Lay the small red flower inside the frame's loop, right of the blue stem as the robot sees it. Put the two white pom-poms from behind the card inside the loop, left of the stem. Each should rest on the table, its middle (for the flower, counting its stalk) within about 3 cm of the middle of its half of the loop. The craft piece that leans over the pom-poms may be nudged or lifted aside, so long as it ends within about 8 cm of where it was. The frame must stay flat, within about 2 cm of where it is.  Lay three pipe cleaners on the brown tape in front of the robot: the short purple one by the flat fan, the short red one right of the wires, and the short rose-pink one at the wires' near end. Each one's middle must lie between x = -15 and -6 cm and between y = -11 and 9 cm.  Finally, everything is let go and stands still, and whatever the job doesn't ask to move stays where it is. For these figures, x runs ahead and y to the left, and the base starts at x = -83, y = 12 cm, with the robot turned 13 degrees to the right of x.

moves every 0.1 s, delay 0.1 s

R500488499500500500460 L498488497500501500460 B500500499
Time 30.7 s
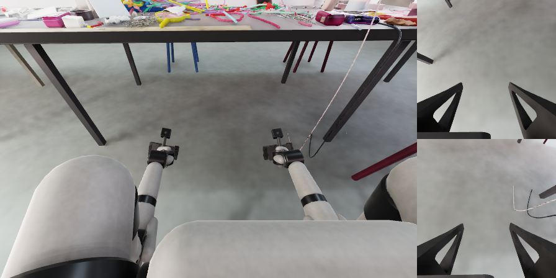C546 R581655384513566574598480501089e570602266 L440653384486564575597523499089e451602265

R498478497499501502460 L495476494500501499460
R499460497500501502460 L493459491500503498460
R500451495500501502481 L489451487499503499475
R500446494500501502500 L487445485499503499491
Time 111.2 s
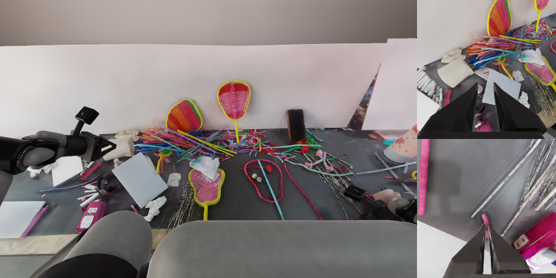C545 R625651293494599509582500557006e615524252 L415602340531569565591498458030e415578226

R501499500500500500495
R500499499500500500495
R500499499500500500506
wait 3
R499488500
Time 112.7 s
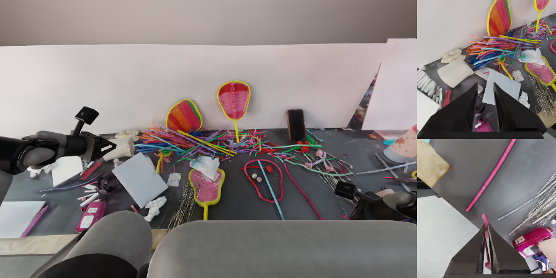C545 R608636291491599507565501576006e612514240 L415602340531569565591498458030e415578226

R464498496500488500500
R479499498500493500500
R479499501501492499500
R471499500501490499500
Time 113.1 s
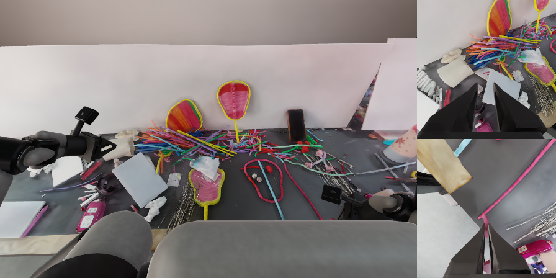C545 R598636289490599506555500583006e612514240 L415602340531569565591498458030e415578226

R459499497500488501500
R475499500500492500500
R478499501501492499500
R471500499501490499500
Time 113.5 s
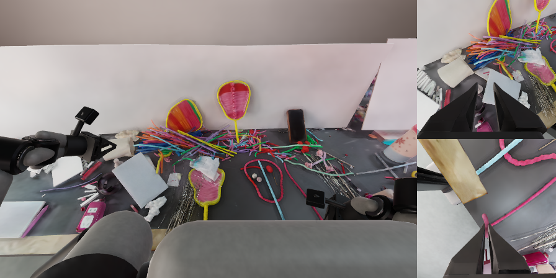C545 R586636288490599504544500590006e612515243 L415602340531569565591498458030e415578226

R459500497500487501500
R474500499500492500500
R477500499501492500500
R471500497500490500500
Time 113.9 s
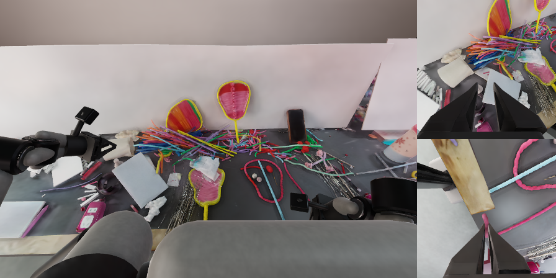C545 R575635288490599504533500595006e613518248 L415602340531569565591498458030e415578226

R459500495500487501500
R473500498500492500500
R475503496500492500500
R470505496500489500500
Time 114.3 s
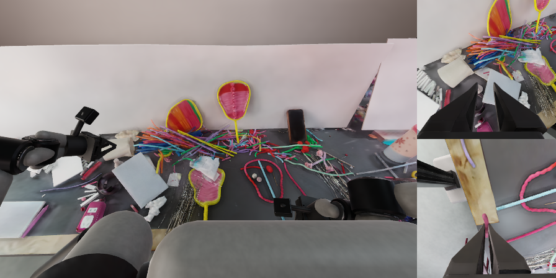C545 R564636287490599503520499598006e613522256 L415602340531569565591498458030e415578226

R459506495500486501500
R463511496500488501500
R470516497500492500500
R475516497500494500500
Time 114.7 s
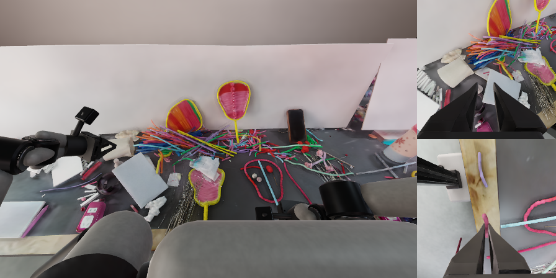C545 R551639285489599501505499600006e611529267 L415602340531569565591498458030e415578226

R486512497499497500500e491515521
R491511498e492510516
R495512503
R494512501
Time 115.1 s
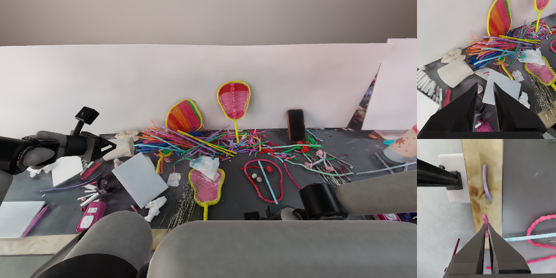C545 R545644284489599501502500600006e608537275 L415602340531569565591498458030e415578226

R494511499
R496509500
R497508501
R498508500
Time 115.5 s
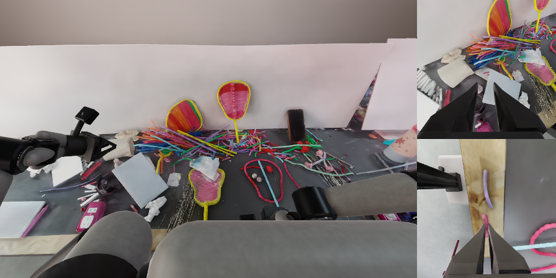C545 R543647284488599500501500600006e607541277 L415602340531569565591498458030e415578226

R497508501
R498507501
R499504501500500499514
R501502500500500499511
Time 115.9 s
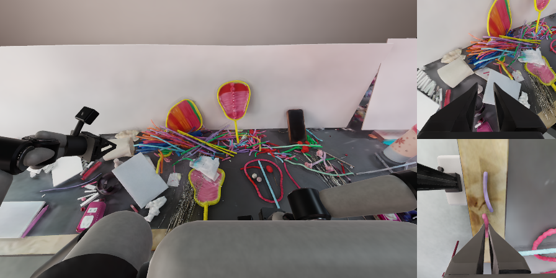C545 R542650284489599500501500600007e606544278 L415602340531569565591498458030e415578226

R501502502501500500507
R501501502
R502501501
R502501501
R502501501
hold
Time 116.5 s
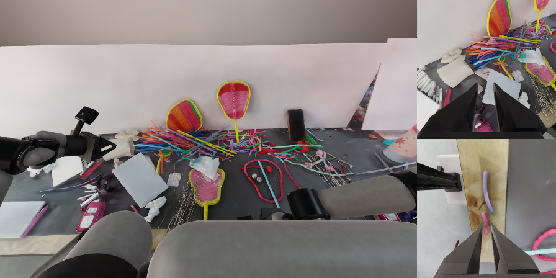C545 R542650284489599501501500600017e606545279 L415602340531569565591498458030e415578226

hold
hold
R501489501
R503477501500501500500
R508462505500509500500
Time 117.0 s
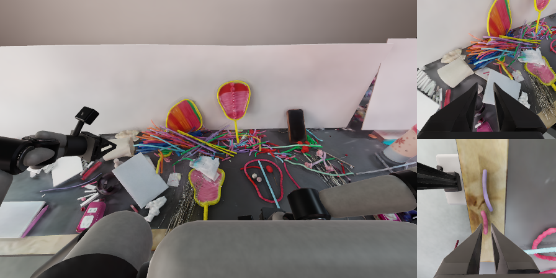C545 R542648284489599501501499600017e607543277 L415602340531569565591498458030e415578226

R513455508501516501500
R524460517502519500500
R533467522502519500500
R536479523502519500500
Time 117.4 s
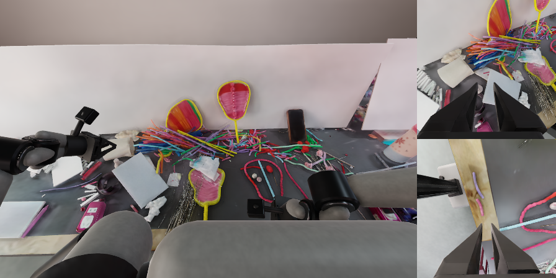C545 R548633288488599504521499598017e611531268 L415602340531569565591498458030e415578226

R533486521502519501500
R520493512501512501500e499483487
R524497512500511500500e498485490
R528497518501513500500
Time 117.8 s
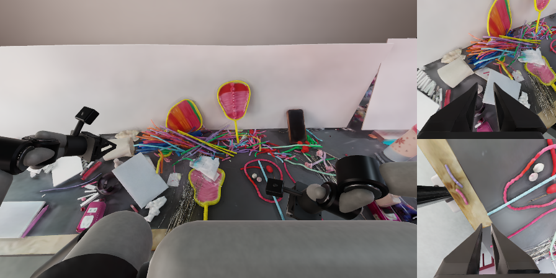C545 R559629294488599508542498591017e613522258 L415602340531569565591498458030e415578226

R527496522502512501500
R531498518501513500500
R530498517501514501500
R529498519501513501500
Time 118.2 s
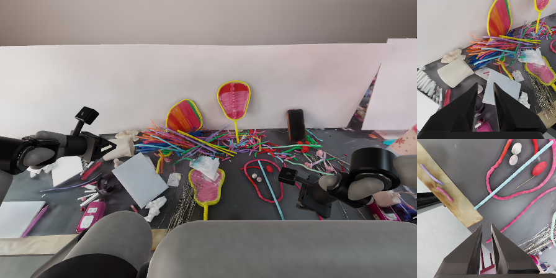C545 R570628302489599512557496582017e613519255 L415602340531569565591498458030e415578226

R529500516500513501500
R530500517500514501500
R529499516500513501500
R529499516500513501500
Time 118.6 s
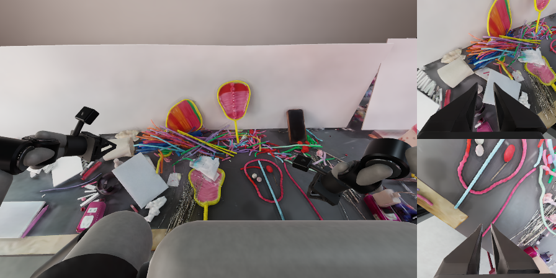C545 R582628310491598515571496571017e613518253 L415602340531569565591498458030e415578226

R529500516501514502500
R528500516501513501500
R529500515500513501500
R529500517500513502500
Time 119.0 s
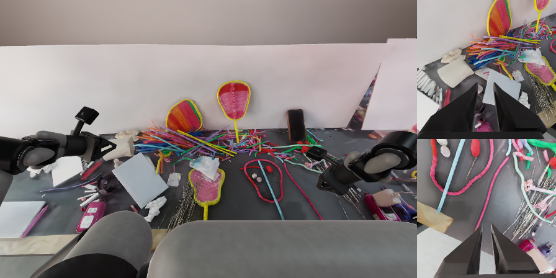C545 R594628317493598518583496556017e614518254 L415602340531569565591498458030e415578226

R527500517501512502500
R524500517501512502500
R524501518500513502500
R524500519501512501500
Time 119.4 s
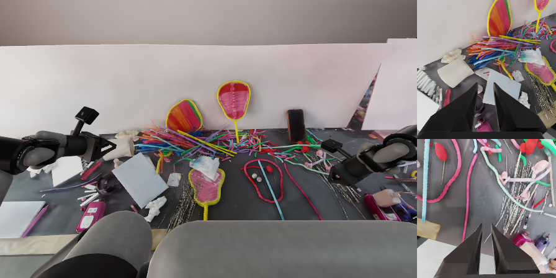C545 R607628324495598520592496540017e614520256 L415602340531569565591498458030e415578226

R524501518501512501500
R525502518500513502500
R526500518500512502500
R525500517500512502500
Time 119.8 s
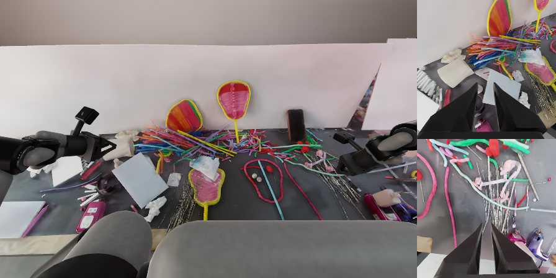C545 R619627332498597523597496522017e614522260 L415602340531569565591498458030e415578226

R524502517500513502500
R522503517500512502500
R521506517501512502500
R523509518501514502500
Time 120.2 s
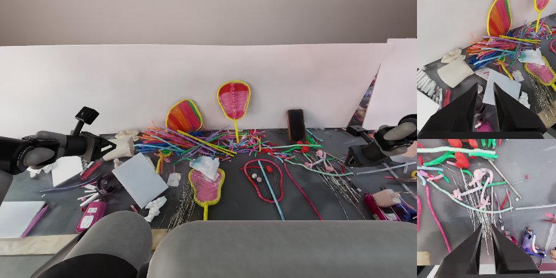C545 R630627339501597525600498504017e614526265 L415602340531569565591498458030e415578226

R517509513500511502500
R513514511499507501500
R512518511499505502500
R511519511500504502500
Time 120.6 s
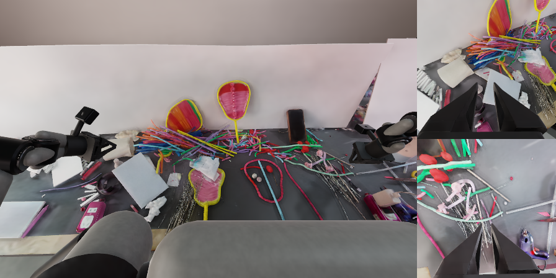C545 R639631344504597526599499489017e613532271 L415602340531569565591498458030e415578226

R504513505e500515507
R499512504e500513505
R500513503
R500514502
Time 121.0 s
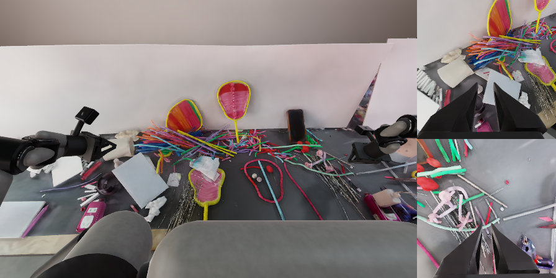C545 R643635347504597526599499486017e612538275 L415602340531569565591498458030e415578226

R499512503
R498508505
R499507505
R499507504
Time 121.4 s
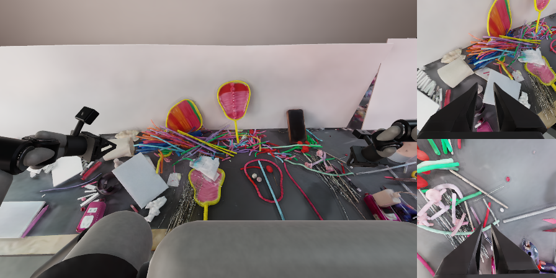C545 R644640347504597524599499486017e611541277 L415602340531569565591498458030e415578226

R499507504
R498506504
R497504503
R497501503
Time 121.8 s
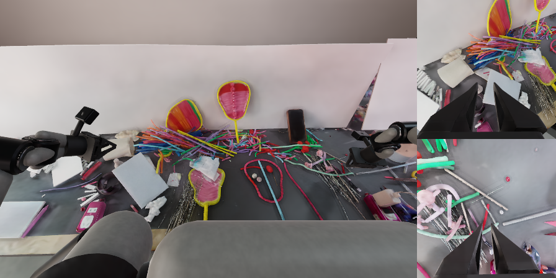C545 R645642347504597524599499486017e610543278 L415602340531569565591498458030e415578226

R497499503
R497499503
R497499503
R497499503
R497499503
R498499502
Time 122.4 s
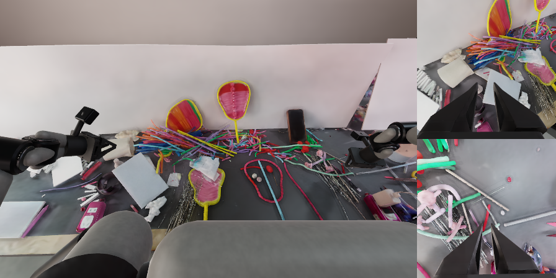C545 R645643348504597524599500486017e610544279 L415602340531569565591498458030e415578226

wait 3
R499503499
R499506498
R500506498
R499508498
R500508498
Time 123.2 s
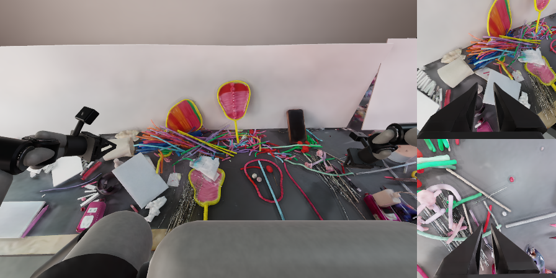C545 R644644348503597525599500487017e610544279 L415602340531569565591498458030e415578226

R501506498
R501507498
R502507499
R500507499
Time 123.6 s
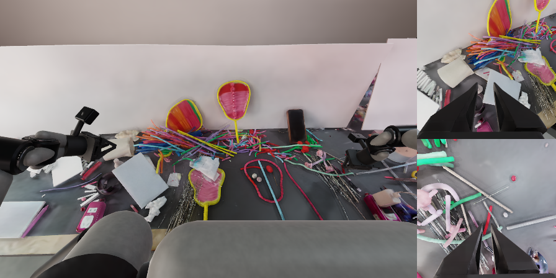C545 R644646348503597525599500487017e610546279 L415602340531569565591498458030e415578226

R500508499
R501508500
R501507499
R500506498
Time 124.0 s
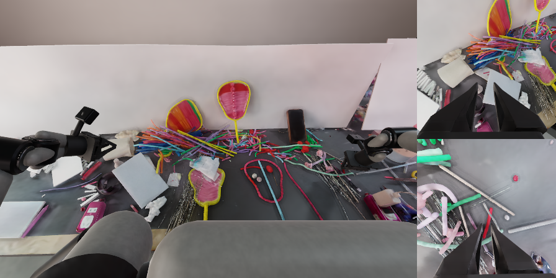C545 R644648349503597525599500487017e609548281 L415602340531569565591498458030e415578226

R501505499
R501505499
R501506498
R501506498
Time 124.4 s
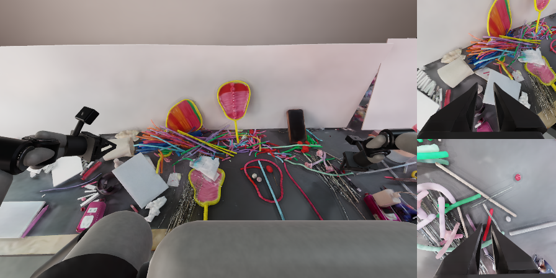C545 R644650349503597525599500487017e608549281 L415602340531569565591498458030e415578226

R501506498
R500506498
R500500500
hold
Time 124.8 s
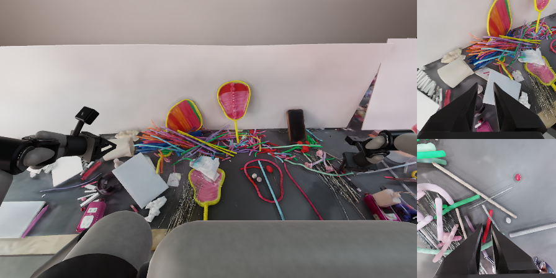C545 R645651349503597525599500486016e608550282 L415602340531569565591498458030e415578226

R500500499
R500500500
hold
R499501499
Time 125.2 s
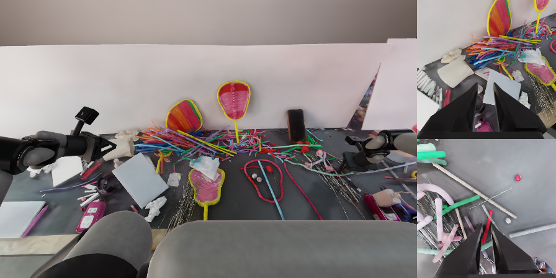C545 R645651349503597525599500487016e608550282 L415602340531569565591498458030e415578226

R499501499500500500495
R499501499500500500495
R500500500500500500494
R501500499500500500495
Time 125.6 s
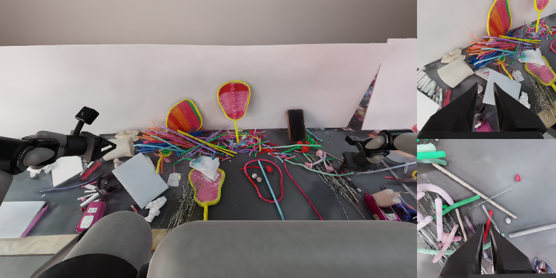C545 R645651349503597525599500487011e608550282 L415602340531569565591498458030e415578226

R500500500500500500495
R500500500500500500495
hold
hold
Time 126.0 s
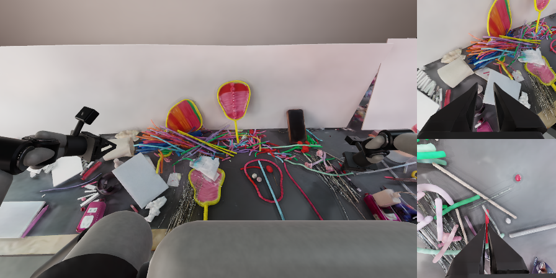C545 R645651349503597525599500487003e608550282 L415602340531569565591498458030e415578226

hold
R500500499500500500506
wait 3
R500500499500496500500
R499500499500491500500
R497500499500484500500
R497500499500481499500
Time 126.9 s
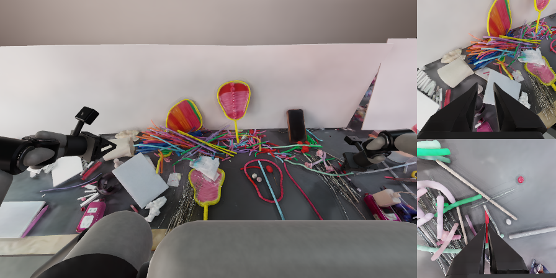C545 R645651349501597526600500495003e608549281 L415602340531569565591498458030e415578226

R496499501502482500500
R495497502505483501500
R494495506511487502500
R497494507515491503500
